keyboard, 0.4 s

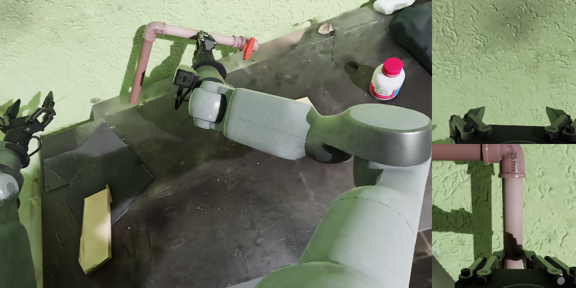R -202 694 638, -20 34 92, 51 -77 39, 26. L -596 600 445, -11 25 96, 99 0 12, 89. Camera 854, -20 89 41, 97 22 0

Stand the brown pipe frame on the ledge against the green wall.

R> d2 f12 w14 i3 e3 j2 x26
